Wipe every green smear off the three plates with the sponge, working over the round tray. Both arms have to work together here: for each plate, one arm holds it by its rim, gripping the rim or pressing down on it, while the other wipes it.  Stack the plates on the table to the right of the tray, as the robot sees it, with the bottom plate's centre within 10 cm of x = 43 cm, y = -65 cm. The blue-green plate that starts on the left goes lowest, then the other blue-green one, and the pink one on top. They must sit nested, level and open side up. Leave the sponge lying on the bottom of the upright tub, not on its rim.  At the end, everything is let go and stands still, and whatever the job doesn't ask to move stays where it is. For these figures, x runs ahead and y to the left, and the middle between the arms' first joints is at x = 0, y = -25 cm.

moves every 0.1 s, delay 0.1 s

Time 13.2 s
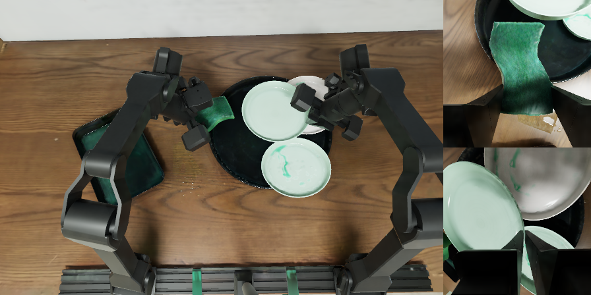C569 R561671331466593512586536464001 L485670330538591518539502408053

R576499491501505500499
R575498491501505500499
R575498492500505499499
R575499491500506499499
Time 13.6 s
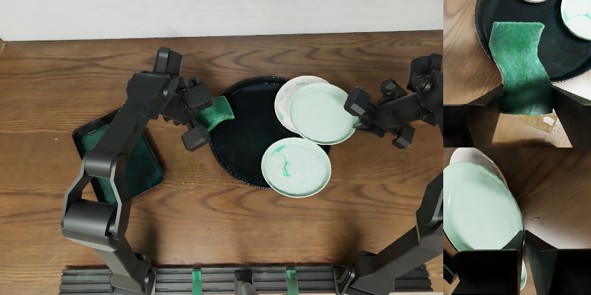C569 R591671327467593514583536458001 L485670330538591518539502408053

R575498491501506499499
R573498491501505499499
R570497492500505500499
R555507494500504500499
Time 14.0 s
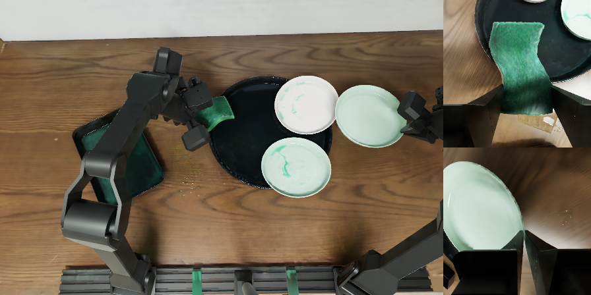C569 R621671324468593517580536452001 L485670330538591518539502408053

R541517496
R521526499
R509529501
R502530502
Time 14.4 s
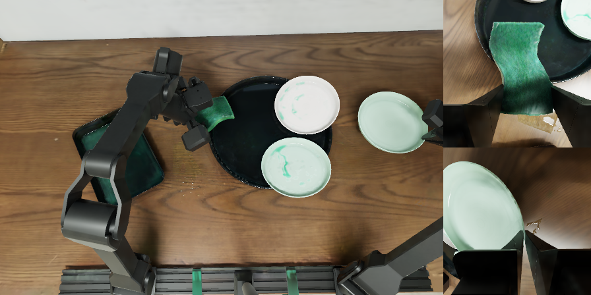C569 R635679322468593518578536450001 L485670330538591518539502408053

R501530502
R502522501
R501515501
R501507501501501500523
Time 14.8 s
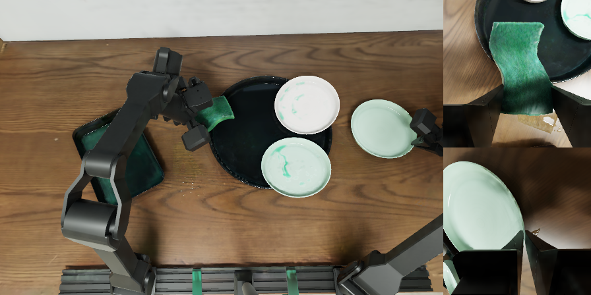C569 R635689322468593517579536450001 L485670330538591518539502408053

R501503501501501500523
R500500501500500500518
hold
hold
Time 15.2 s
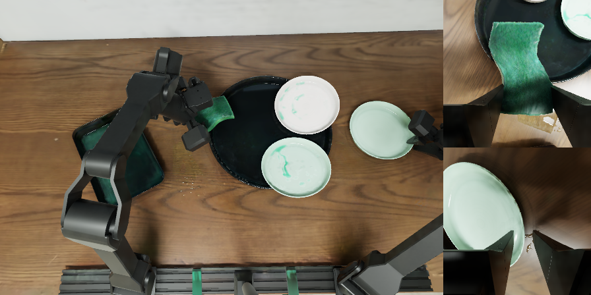C569 R635691322468593518578536449024 L485670330538591518539502408053

R501499501
hold
hold
hold
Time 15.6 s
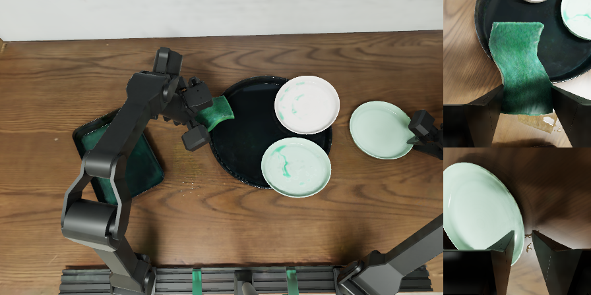C569 R635691322468593518578536449023 L485670330538591518539502408052

R502493499
R504487497
R508474494
R510463489
R495463486499498499500
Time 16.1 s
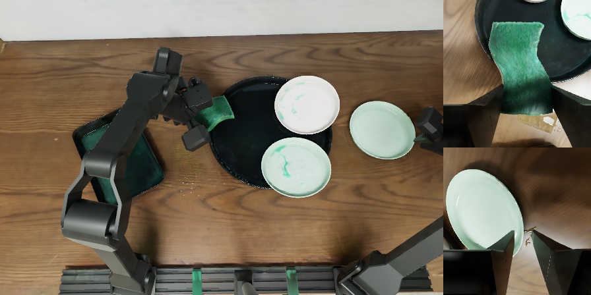C569 R637684321468593518578536449023 L485670330538591518539502408052

R479470484497497499500
R458484484495495498500
R444492482494493499500
R436496480493492499500
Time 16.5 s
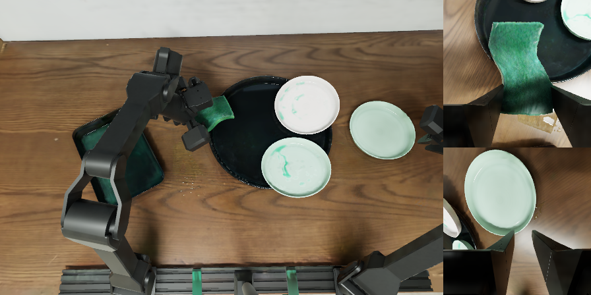C569 R627673315469594512581533452023 L485670330538591518539502408052

R437495481494493498500
R436494481494493498500
R436495481494493499500
R436494481494492499500
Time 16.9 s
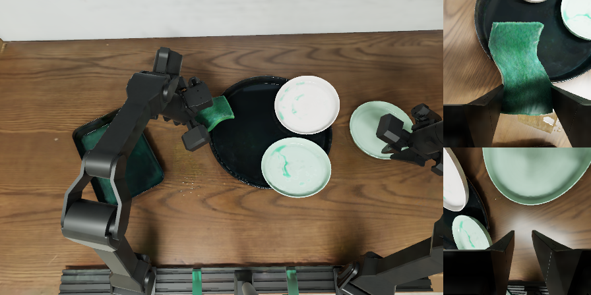C569 R601670307471596501587527459023 L485670330538591518539502408052

R437494480494493498500
R448504484495494498500
R457514487496495499500
R476517493
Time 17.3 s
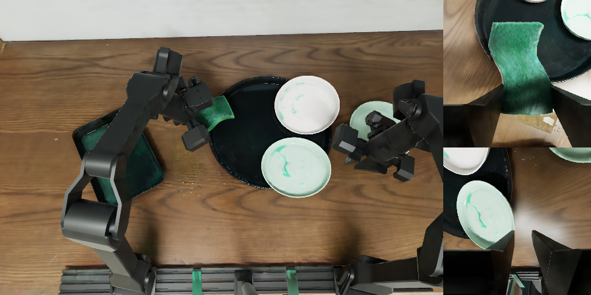C569 R578669300474596491591522465023 L485670330538591518539502408052

R488515497
R497509498
R500504499
hold
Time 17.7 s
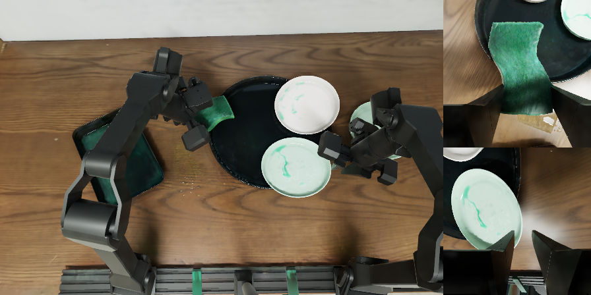C569 R573674299475596491592521467023 L485670330538591518539502408052

hold
hold
hold
R498506500
R496511500
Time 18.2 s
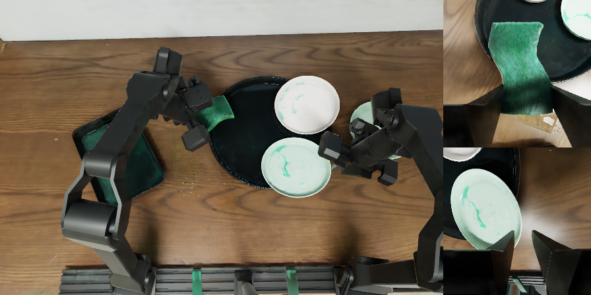C569 R573675299475596490592521467023 L485670330538591518539502408052

R495517500
R495520500
R495517499
R496511499
